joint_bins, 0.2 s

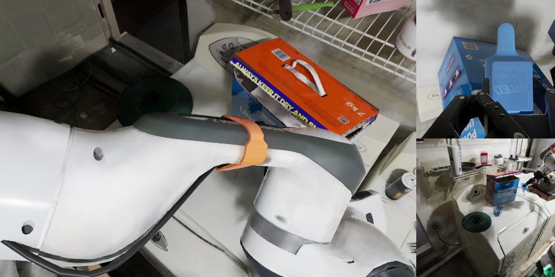R joints -26 3 -19 -118 46 114 -82, 499 -285 200, 47 45 -76, -33 89 32, 56. Camera 195 -335 801, 39 36 -85, 68 -73 0

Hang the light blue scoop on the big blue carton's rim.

125 130 128 132 132 127 109 44
